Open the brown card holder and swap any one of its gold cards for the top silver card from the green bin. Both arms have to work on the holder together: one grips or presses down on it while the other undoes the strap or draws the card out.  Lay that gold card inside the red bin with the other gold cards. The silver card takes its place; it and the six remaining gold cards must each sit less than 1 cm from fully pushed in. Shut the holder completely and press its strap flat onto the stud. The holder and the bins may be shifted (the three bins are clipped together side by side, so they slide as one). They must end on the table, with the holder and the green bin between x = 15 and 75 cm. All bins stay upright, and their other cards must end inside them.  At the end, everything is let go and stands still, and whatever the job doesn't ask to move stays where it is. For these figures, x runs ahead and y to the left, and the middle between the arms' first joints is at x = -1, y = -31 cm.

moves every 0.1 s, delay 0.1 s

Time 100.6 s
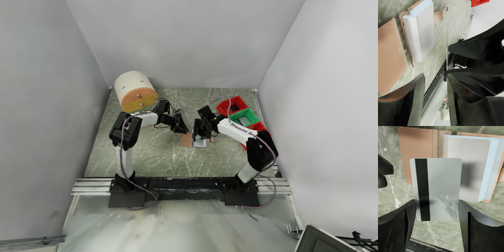C559 R518723364469590531594533497053 L503720373590544497544410501024

R488504508505503503500
R488503509505503503500
R491502509505503503500
R493500509505503503500
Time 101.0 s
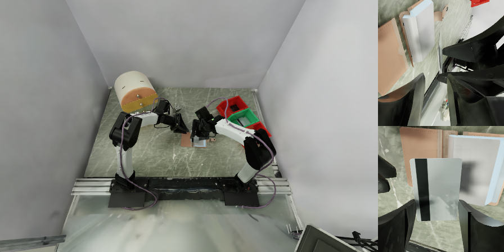C559 R515725364469590531594533496053 L503720373590544497544410501024

R495498510505503503500
R496497510506502503500
R496497509505502503500
R496498509505502503500
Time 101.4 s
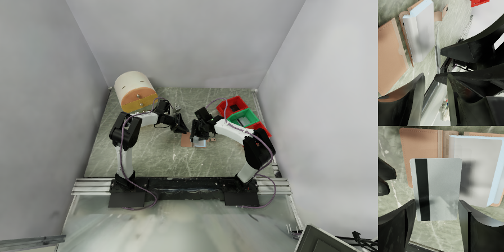C559 R515725365469590532594534496053 L503720373590544497544410501024

R497498508505502502500
R498498506504501502500
R498498504503501501500
R498497502
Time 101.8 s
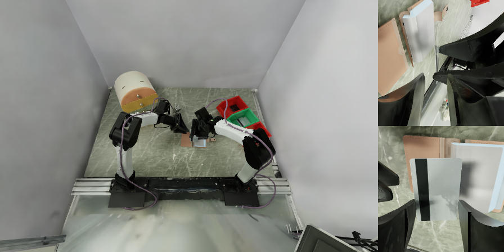C559 R514725367469588535594535495053 L503720373590544497544410501024

R499497500
R500498499
R501498499
R501498499
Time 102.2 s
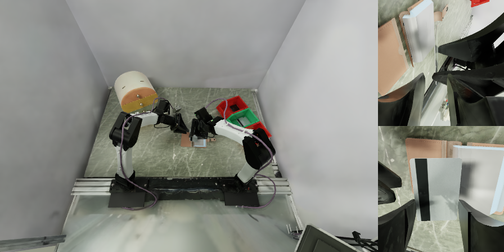C559 R514725367469588536593535495053 L503720373590544497544410501024

R501498499
R500498499
R500498499
hold
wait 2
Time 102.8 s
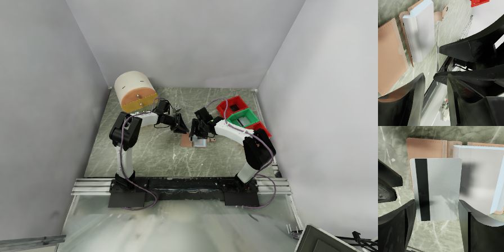C559 R514725367468588536593536496053 L503720373590544497544410501024

hold
R496498499499499500500
R493496499
R490495500498499501500
R491495501
R490493504
R489493505
